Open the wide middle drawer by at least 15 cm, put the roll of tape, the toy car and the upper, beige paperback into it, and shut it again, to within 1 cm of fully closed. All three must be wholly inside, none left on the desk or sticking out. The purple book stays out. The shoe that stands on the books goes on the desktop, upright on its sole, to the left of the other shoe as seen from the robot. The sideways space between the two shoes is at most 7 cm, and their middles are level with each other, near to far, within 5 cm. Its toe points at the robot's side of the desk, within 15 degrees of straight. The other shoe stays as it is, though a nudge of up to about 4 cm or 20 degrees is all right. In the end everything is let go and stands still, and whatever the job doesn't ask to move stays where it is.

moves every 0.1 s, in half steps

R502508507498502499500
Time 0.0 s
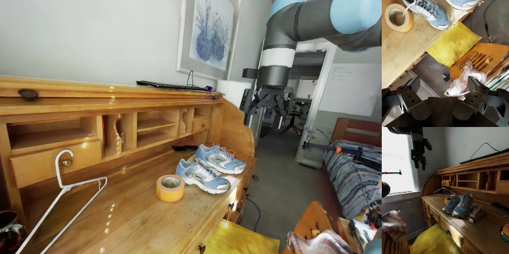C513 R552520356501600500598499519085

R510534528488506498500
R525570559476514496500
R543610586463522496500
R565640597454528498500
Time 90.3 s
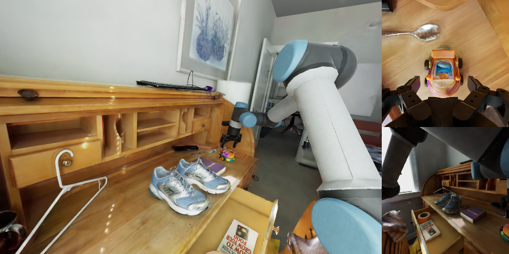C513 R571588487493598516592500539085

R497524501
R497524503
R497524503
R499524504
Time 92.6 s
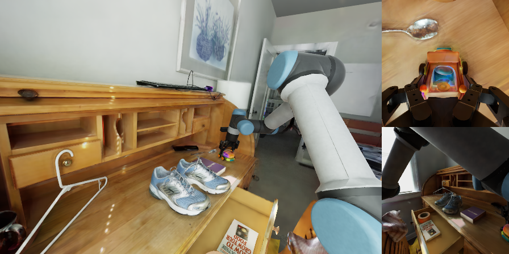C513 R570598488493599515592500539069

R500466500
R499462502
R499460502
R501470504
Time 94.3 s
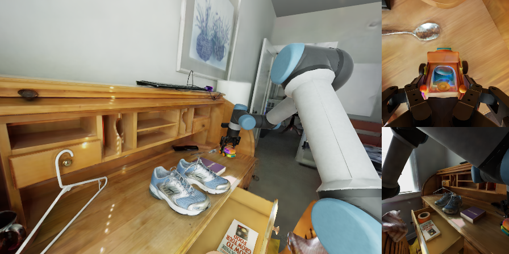C513 R570591487493599516592500539069

R518490413498482499490
R523488385498478499490
R525490361498476499490
R525492340500472500490
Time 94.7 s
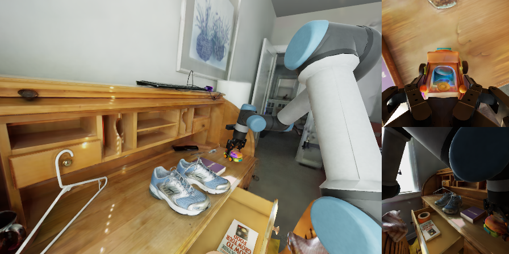C513 R574589464491599514585500553069

R524496323500470500490
R522500311500468500490
R517506308500468500490
R514510311500470500490
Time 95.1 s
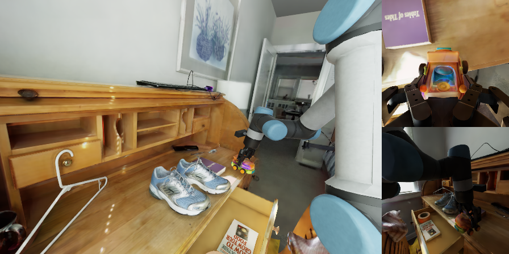C513 R578589431489599512573500569069

R511514320500472500490
R507516338499476502490
R501518361499480502490
R501516393499484502490
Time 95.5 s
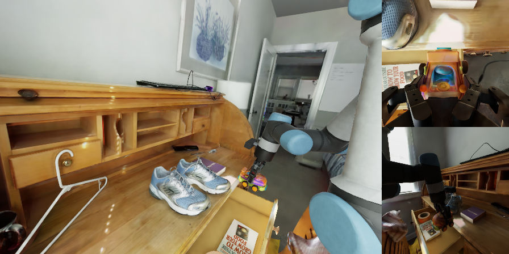C513 R579591403486599511562500579069

R499510432500490500490
R502506469
R499504491
R501504496
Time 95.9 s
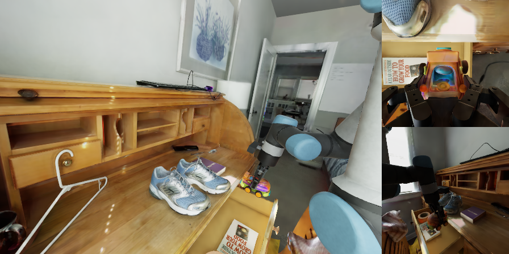C513 R579592397486598510559500581069

R499504496
R501504496
R499504497
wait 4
R500512500
R500524500
R501534498
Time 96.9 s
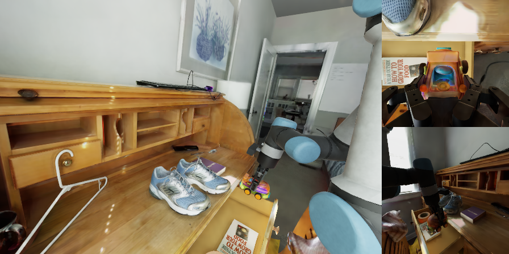C513 R579595397486599510559500581069

R501534498
R501534498
R500532500
R500532500
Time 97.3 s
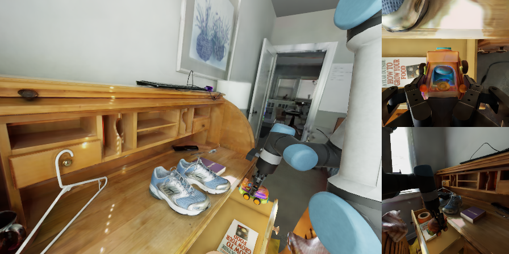C513 R579600396486599510559500581069

R500532500
R500524500
R501524498
R501526498
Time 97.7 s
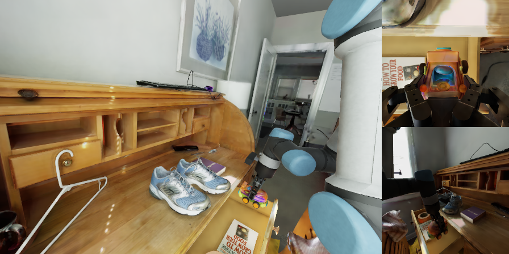C513 R579604397486599510559500581069

R501534498
R500534500
R500534500
R500534500
